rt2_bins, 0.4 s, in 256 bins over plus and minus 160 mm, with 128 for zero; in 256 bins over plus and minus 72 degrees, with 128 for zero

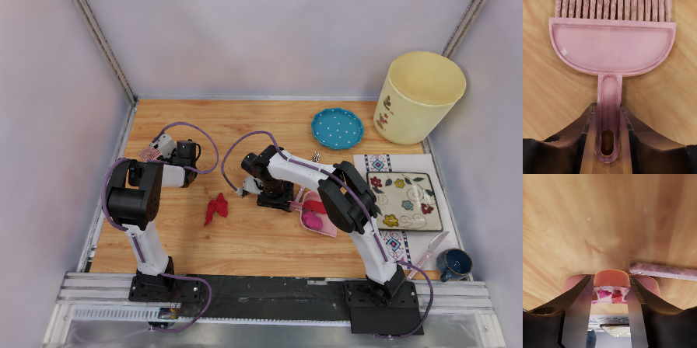R 264 -51 36, -3 -15 -99, 98 -19 0, 34. L 408 353 19, 58 59 -56, 71 -70 1, 22. Camera -166 12 966, 51 3 -86, 2 -100 -2

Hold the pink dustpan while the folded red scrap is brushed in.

0 128 128 128 128 128 128 161 128 128 128 128 128 128 255
